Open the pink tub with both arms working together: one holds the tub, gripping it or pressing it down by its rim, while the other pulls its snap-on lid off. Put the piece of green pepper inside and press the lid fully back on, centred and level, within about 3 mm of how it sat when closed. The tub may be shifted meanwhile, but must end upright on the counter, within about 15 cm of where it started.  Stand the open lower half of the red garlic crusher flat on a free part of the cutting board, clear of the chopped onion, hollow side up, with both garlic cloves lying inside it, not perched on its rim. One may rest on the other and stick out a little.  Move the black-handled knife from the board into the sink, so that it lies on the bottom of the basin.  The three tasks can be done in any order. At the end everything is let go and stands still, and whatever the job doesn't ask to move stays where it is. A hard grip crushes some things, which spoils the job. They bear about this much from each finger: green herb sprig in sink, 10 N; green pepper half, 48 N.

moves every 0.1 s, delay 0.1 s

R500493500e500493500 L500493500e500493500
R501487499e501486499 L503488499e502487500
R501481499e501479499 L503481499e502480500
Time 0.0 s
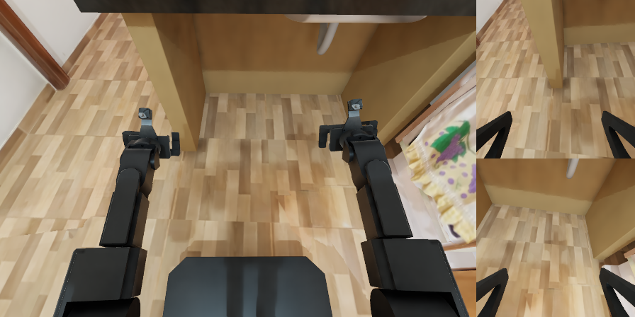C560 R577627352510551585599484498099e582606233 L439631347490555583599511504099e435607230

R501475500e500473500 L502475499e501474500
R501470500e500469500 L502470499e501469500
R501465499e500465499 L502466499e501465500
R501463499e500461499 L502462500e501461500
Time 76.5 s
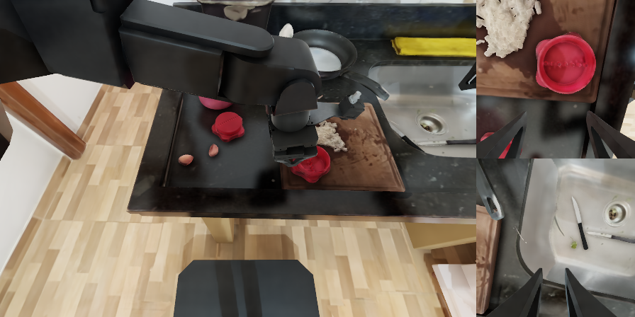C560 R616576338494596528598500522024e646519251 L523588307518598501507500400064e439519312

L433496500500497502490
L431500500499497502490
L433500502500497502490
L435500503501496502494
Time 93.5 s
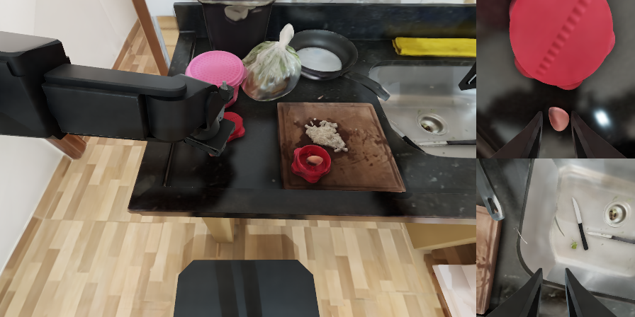C560 R616576338494596528598500522024e646519251 L486604316505599509591499458030e416533303

L501499500500500500492
L501499499500501500492
L500499499499500500492
L500499500500500500492
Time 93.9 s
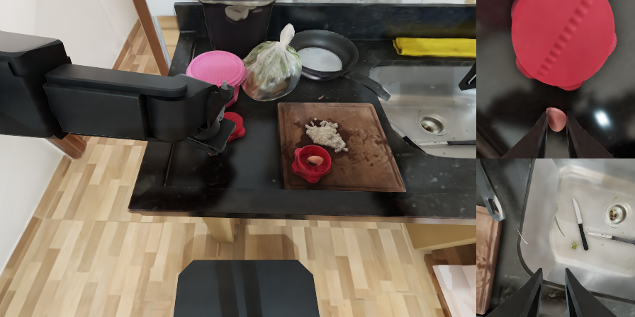C560 R616576338494596528598500522024e646519251 L486604316505599510591499458020e416533303

L500499500500500500495
L500499499500500500495
L500499500500500500506
hold
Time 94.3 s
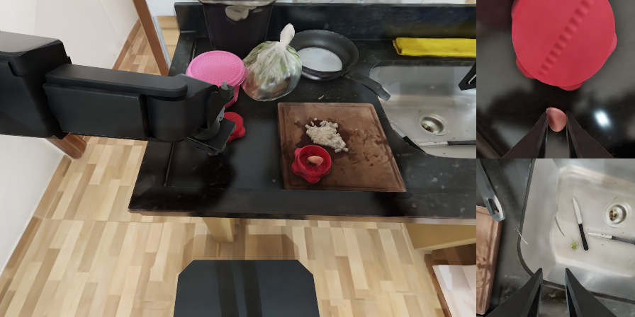C560 R616576338494596528598500522024e646519251 L486604316505599510591499458020e416533303

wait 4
L499491499
L499483498
L506469498501506499500
L513458499502512498500
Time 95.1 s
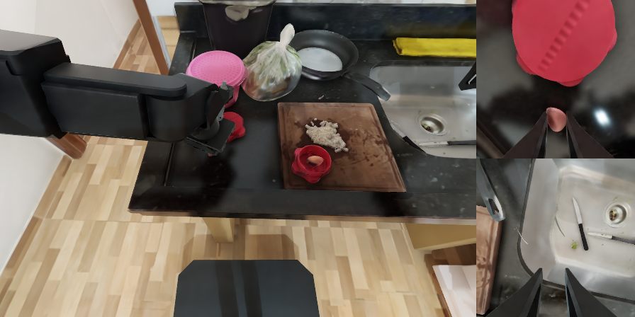C560 R616576338494596528598500522024e646519251 L486602315504600508590500457020e417532303

L534459497504519497500
L554466493504525496500
L568475488503529496500
L566480491504527497500
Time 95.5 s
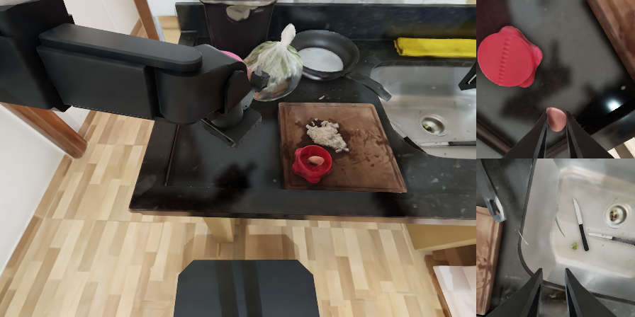C560 R616576338494596528598500522024e646519251 L506590310512599507569497427020e428523309

L562486496504524497500
L561488498504523497500
L551491501504518498500
L543492503504515498500
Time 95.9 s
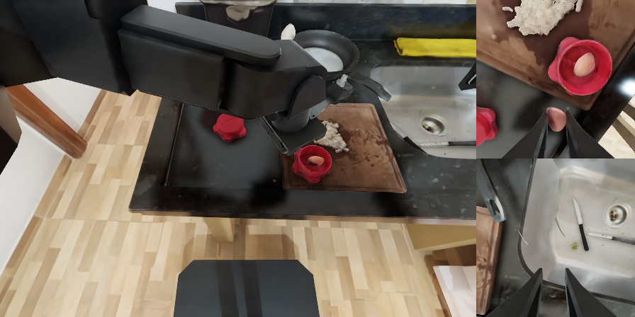C560 R616576338494596528598500522024e646519251 L531587306518598504538497408020e447521314

L528493505503510499500
L517494506503504499500
L507494507503501499500
L502494505
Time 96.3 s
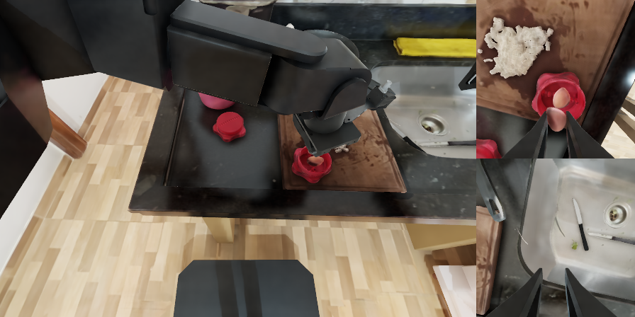C560 R616576338494596528598500522024e646519251 L539587305520598504529498404020e455520315

L500494505
L500494505
L500494505
L500494505
L500495504
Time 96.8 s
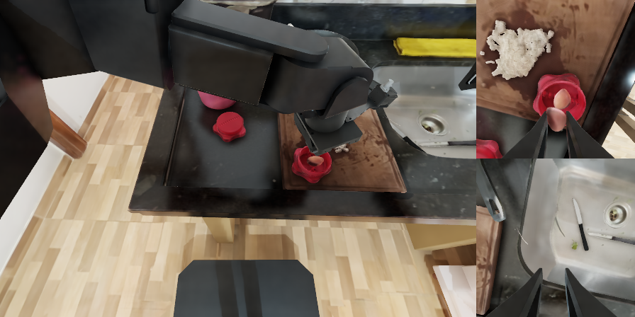C560 R616576338494596528598500522024e646519251 L539586306520598505529499404020e455519315

L500497502
L500498501
L500498501
L500498501
L500498501
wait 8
L500502500
L500506500
